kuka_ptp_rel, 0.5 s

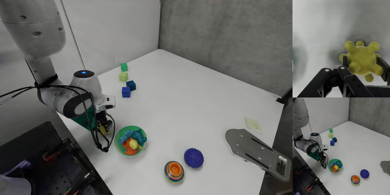R joints 14 34 0 -150 1 183 1, 376 95 43, -1 0 -100, -23 97 1, 52. Camera 243 -339 650, 53 49 -69, 69 -72 1

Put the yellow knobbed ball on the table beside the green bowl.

PTP_REL {A1 0.44, A2 0.17, A3 -0.08, A4 -0.04, A5 0.83, A6 0.80, A7 0.62}
GRIP(87.5)
